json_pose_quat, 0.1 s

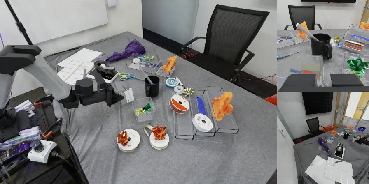R 503 -198 71, 97 -13 -19, -13 -99 2, 1. Camera 269 -727 623, 40 63 -67, 81 -58 -6
{"arm": {"position": [0.503, -0.198, 0.071], "rotation": [0.049, 0.771, -0.042, 0.634], "gripper": 0.001}}

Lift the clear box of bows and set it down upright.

{"arm": {"position": [0.501, -0.202, 0.095], "rotation": [0.069, 0.706, -0.032, 0.705], "gripper": 0.000}}
